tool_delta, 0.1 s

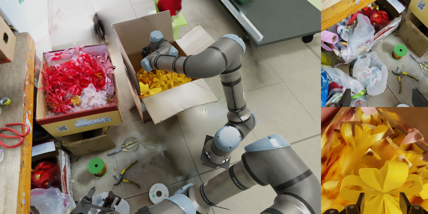R -30 1051 932, -1 100 5, 43 -4 90, 54. L -190 670 11, -45 87 18, 37 0 93, 87. Camera 1299, 0 86 51, 100 0 0

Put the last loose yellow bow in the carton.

R498499519500500500516 L500500500500500500501
